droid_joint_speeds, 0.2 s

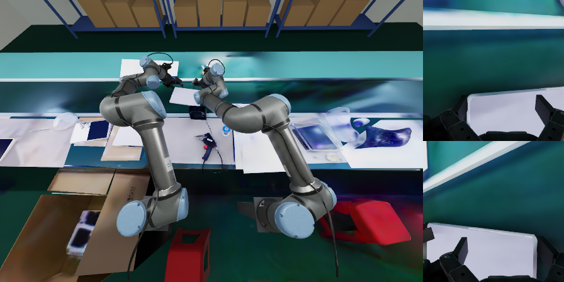R joints -60 -157 -48 -31 103 44, 881 118 23, 36 47 -81, -9 -84 -53, 88. L joints -74 -153 -48 -61 60 20, 912 288 18, 25 -45 -86, -18 -89 42, 88. Camera 67 0 771, 42 1 -91, 1 -100 -1

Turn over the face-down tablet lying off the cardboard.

[0.00, 0.02, -0.02, 0.00, 0.01, -0.01, 0.00, 0.01, -0.01, 0.02, -0.01, 0.00, 0.01, 0.00]
